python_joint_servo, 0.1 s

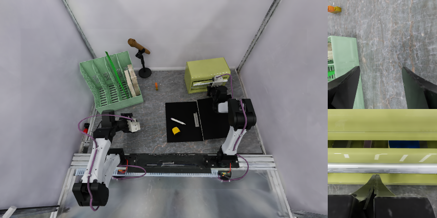R joints 0 111 48 52 -9 0, 507 -277 83, 97 16 -20, 15 -99 -4, 0. L joints 2 39 30 -39 40 81, 219 227 132, 53 -63 -57, -80 -14 -59, 61. Camera -165 7 948, 49 3 -87, 1 -100 -3
right.servo_j([-0.005, 1.941, 0.833, 0.900, -0.155, 0.000])
right.gripper.move(0.000)
left.servo_j([0.027, 0.689, 0.532, -0.678, 0.692, 1.418])
left.gripper.move(0.061)

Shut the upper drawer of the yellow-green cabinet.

right.servo_j([0.010, 1.996, 0.938, 0.929, -0.133, 0.003])
left.gripper.move(0.062)
